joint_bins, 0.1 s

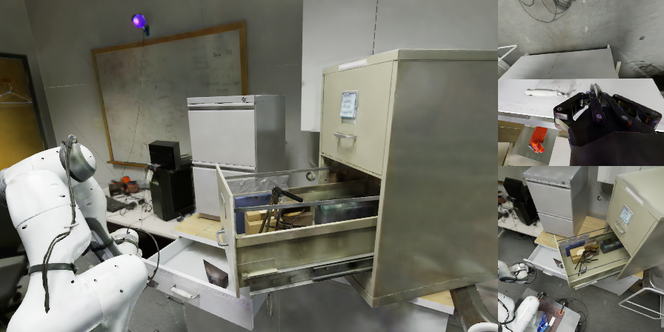R joints 89 34 -39 -137 -78 165 139, 368 330 -88, 58 -15 -80, 13 99 -9, 1. Camera -192 -533 662, 82 52 -25, 53 -85 -3

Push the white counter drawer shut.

124 130 128 131 129 129 125 1
